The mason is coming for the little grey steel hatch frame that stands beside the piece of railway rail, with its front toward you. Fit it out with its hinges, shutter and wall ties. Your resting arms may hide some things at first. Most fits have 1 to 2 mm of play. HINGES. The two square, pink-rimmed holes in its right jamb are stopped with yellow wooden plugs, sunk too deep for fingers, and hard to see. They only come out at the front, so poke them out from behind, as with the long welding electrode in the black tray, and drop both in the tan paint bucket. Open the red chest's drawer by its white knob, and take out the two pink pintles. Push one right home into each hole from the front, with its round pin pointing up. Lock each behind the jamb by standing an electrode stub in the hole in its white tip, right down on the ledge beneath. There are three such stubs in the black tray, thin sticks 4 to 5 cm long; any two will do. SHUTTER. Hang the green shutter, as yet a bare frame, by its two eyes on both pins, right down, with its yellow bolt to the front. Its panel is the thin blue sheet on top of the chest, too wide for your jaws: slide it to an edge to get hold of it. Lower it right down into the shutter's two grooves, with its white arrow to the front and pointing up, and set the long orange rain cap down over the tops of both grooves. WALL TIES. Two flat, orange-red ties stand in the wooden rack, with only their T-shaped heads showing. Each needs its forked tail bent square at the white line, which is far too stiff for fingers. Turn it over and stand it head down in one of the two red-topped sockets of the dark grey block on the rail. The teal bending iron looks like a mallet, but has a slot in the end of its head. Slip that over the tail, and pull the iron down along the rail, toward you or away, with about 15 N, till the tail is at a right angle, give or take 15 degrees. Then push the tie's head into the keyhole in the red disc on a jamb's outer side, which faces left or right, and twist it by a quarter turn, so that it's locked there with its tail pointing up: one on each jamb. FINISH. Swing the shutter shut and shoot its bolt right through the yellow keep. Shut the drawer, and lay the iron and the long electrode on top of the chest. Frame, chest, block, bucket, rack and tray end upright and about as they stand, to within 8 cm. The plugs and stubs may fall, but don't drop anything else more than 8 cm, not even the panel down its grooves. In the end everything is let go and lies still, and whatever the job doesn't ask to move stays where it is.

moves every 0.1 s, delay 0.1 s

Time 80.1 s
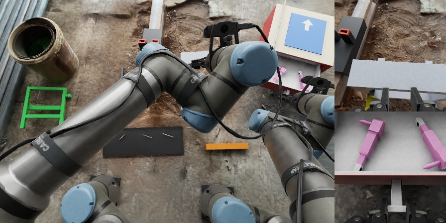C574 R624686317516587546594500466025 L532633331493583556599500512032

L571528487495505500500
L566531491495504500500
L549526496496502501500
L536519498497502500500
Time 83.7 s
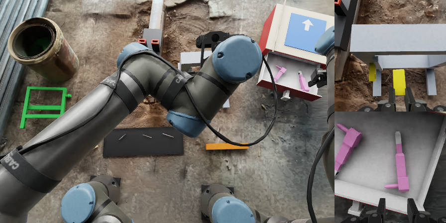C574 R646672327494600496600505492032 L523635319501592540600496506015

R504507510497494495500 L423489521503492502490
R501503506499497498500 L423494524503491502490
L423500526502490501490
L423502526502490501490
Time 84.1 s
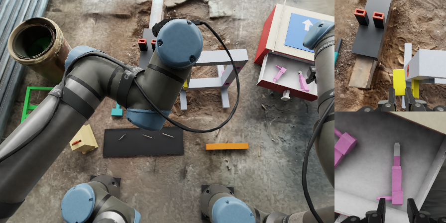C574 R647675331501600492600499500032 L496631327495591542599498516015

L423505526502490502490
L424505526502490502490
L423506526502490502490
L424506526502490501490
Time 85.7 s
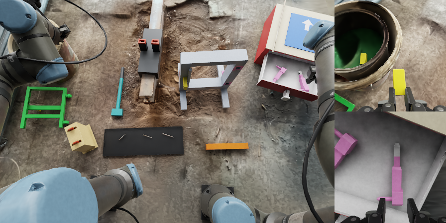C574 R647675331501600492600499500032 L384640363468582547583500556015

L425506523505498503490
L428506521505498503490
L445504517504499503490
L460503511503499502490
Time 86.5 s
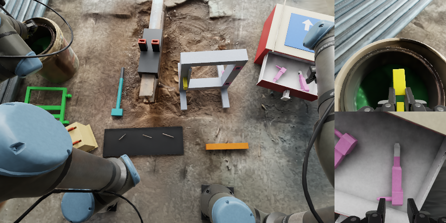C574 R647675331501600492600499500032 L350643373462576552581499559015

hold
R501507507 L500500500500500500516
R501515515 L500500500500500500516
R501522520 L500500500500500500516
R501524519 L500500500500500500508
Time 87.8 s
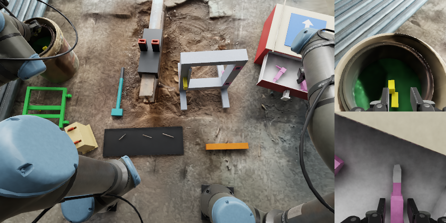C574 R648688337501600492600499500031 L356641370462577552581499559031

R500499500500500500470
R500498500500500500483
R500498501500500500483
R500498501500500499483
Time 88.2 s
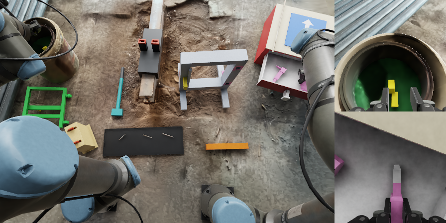C574 R647688337501600492600499500017 L356641369462576552581499559031

R500498501
hold
hold
hold
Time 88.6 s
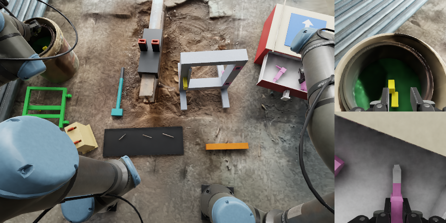C574 R648688337502600492600498500017 L356641369462576552581499559031

R500489500 L512499496499502499508
R500477500 L523497493498503498508
R499461501 L547494487497507496508
R499454501501501500490 L560492483497509494500
R485454501506508503490 L574490478497512492500
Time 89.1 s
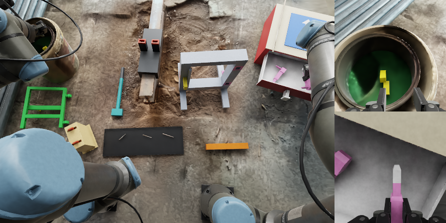C574 R647679337502600492600498500017 L367639366468579552584498555039

R471458502512515506490 L575489477497512492500
R450463500515521512490 L577488477497513492500
R438464500514522515490 L577488477497513493500
R429465498512521518490 L576488476498513493500
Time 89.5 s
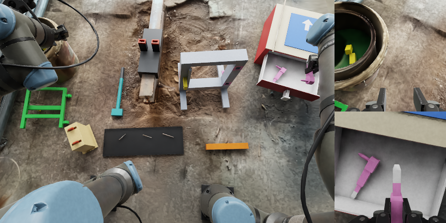C574 R635664337492599506598509482017 L394635358484584553591491541039

R428465498510520519490 L577489475498513493500
R429465496508518520490 L576489475498514492500
R429465496507517521490 L576488475498515492500
R429465495506515522490 L576487474499515492500
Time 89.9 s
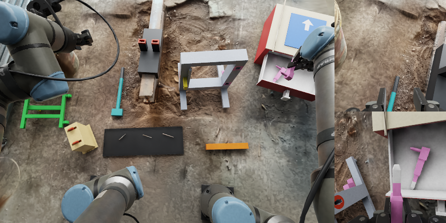C574 R609651336472593523585535461017 L422631349501586552595483526039

R429465495505514522490 L576487474499515492500
R429466495503512522490 L576488473499516492500
R427468495503510522490 L575487473498516491500
R426472495503506520490 L575485472499516491500
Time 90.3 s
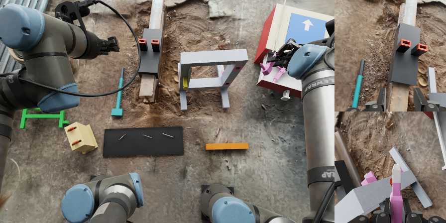C574 R584638334453581534564559451017 L450627339520585548596473507039

R425474495504503518490 L575485472499517491500
R425477494505500515490 L575485470499517491500
R424479494505499514490 L574485470499518491500
R427482492505497513490 L573484469499517491500
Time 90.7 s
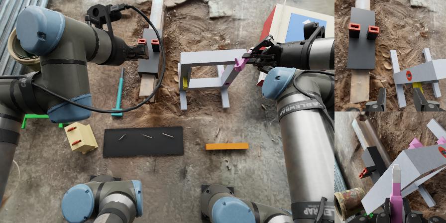C574 R556629332437567540548574452017 L478622329539583540592462487039

R430482492504495513490 L573484469499518491500
R448487492503495510490 L570485469498517491500
R462490494502497507490 L568485470498517490500
R483496497501499503490 L551488477499513492500
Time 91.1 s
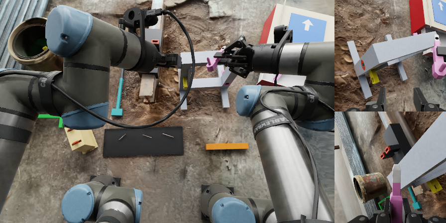C574 R534623329427555540539582458017 L504616317557578528582452469039

R492498499 L537491483499510494500
L517496493500505498500
L508499497
L500500501
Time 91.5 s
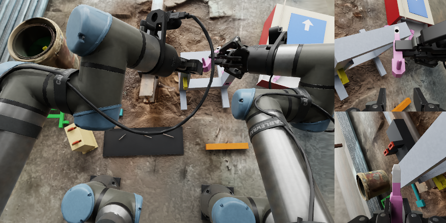C574 R531623328425553540537583459017 L516613312564574521575446461039

hold
hold
L508504509
L516508516502500501500
L520512518
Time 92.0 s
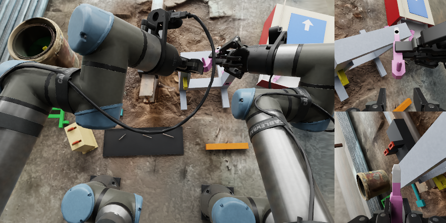C574 R531623329425553540537583459017 L518614313564574521575447460039

L518513514
L515514509
L514515506
L508510502
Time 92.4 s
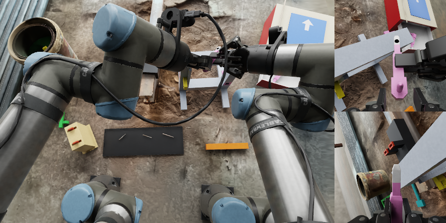C574 R531623329425553540537583459017 L524618318563574522575448459039

L504505501
L500500500500500500460
L500500500500500500460
L499500500500500500462
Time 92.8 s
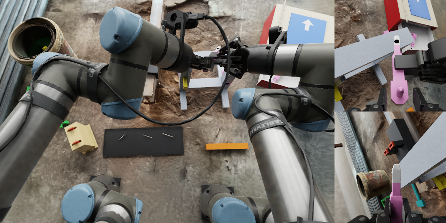C574 R531623329425553540537583459017 L525620319563574522575448459030

L500500500500500500477
L500500500500500500477
L500500500500500500477
R500500500500500500518
R500500500500500500518 L499500500
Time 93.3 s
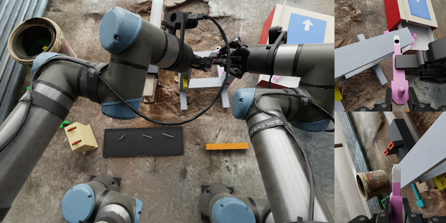C574 R531623329425553540537583459017 L525620319563574522575448459023

R509494495500500500518
R518488490500500500510
R534487489499503497500
R542492492498506494500
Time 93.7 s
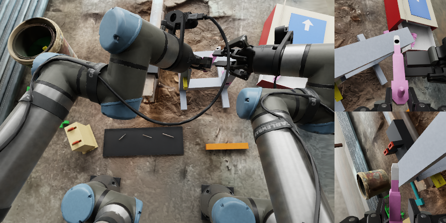C574 R535620327426554540537583458035 L525620319563574522575448459023

R556510501496511488500 L504506498504505502490
R564525507495513484500 L507513497508509505490
R570538511493513480500 L517528495515520509490
R570541510492511478500 L523540494520526513490
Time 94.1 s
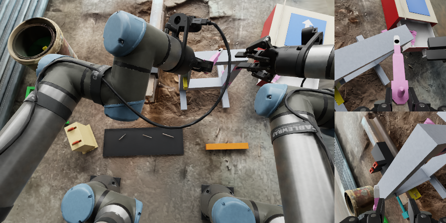C574 R555625327440566545544574449035 L527623318562575522573454450023

R568545510491506476500 L530554494523531517490
R566548510491503474500 L532562496523530520490
R562553511489498475500 L533569498519519521490
R559556511488496476500 L532571498515509522490
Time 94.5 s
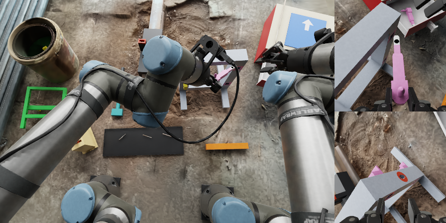C574 R579641331467585540559552438035 L537642316553582523556486418023

R557558510485495479500 L534567490506485517490
R557557509484497480500 L538561484500470512490
R556555508484497482500 L539555476498457504490
R555552507484497484500 L536554475500456501490
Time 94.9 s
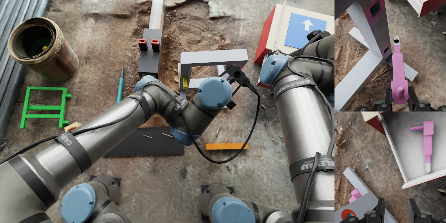C574 R600662335491597522573522435035 L550666313529588536572505430023

R543539505487497488500 L532551475505455497490
R531528504490498491500 L531549479510456496490
R514513501496499495500 L523537490514462494490
R506506500 L516526499515467494490
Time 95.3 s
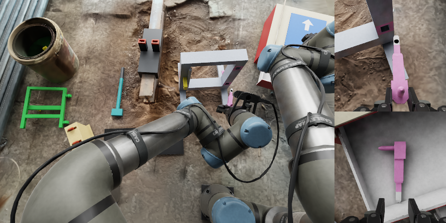C574 R614676337505600507577501436035 L561684304507585553598505480023

L507513512511480496490
L505507518506489498490
L501502514
L501501507
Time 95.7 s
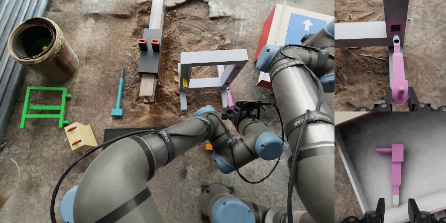C574 R615676337506600507577500436035 L564689308496577563600501504023

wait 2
L499499503
L499498506500502500490
L499498509
L500499510
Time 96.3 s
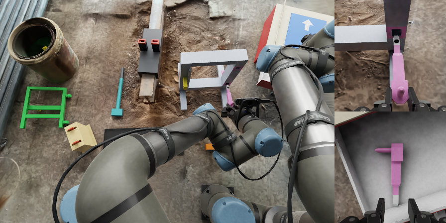C574 R615676337506600507577500436034 L564689310497577564600501504023

L500499511
L500500511
L500500510
L500500510
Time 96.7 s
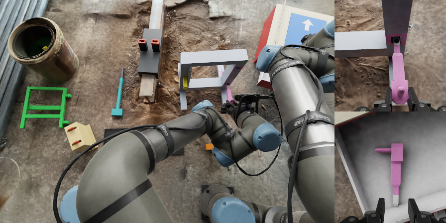C574 R615676337506600507577500436034 L564688314497577564600501503023

L500500511
L499501511
L500501510
L500501510
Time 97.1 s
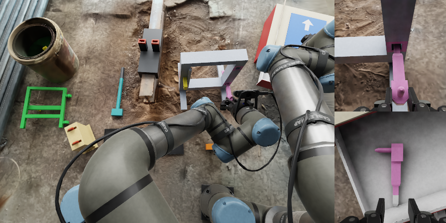C574 R615676337506600507577500436034 L564688318497577564600501503023

L500501511
L500501511
L500501510
L500500510
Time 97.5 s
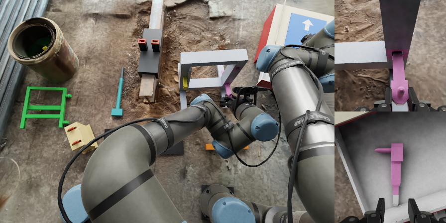C574 R615676337506600507577500436034 L564689321497577564600501503023

L500500510
L500500511
L500501511
L500501511
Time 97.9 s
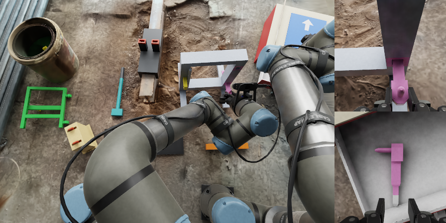C574 R615676337506600507577500436034 L563688325497577564600501503023

L500501510
L500501510
L500501509
L500501508
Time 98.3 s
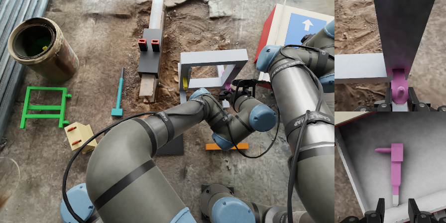C574 R615676337506600507577500436034 L563689328497577564600501503023

L500501506
L500500506
L500500506
L500501505
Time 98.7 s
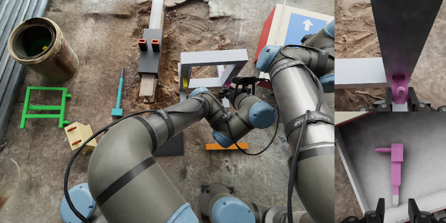C574 R615676337506600507577500436034 L563688331497577564600501503023

L500501504
L500501502
L500500502
hold
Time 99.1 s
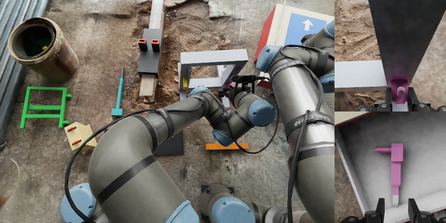C574 R615676337506600507577500436034 L563688332497577564600501503023

L500501502
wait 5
R506506507 L500500501500500500517
R511511514 L500500501500500500517
R515519518 L500490493500500500517
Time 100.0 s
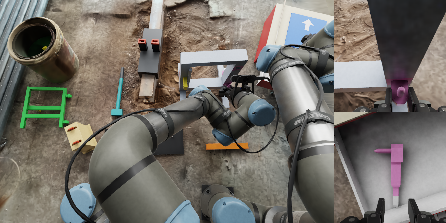C574 R616677338506600507577500436034 L563689332497577564600501503026

R514522517499499501500 L501480484500500500510
R510523511 L501473478
R505521507 L502473478
R501515502 L501483486
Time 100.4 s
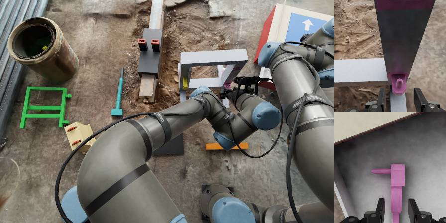C574 R621685343505600506577500436034 L563682327497577563600501503040

R500511500 L501492493
R500505500
R500503500
R500502500500500500466
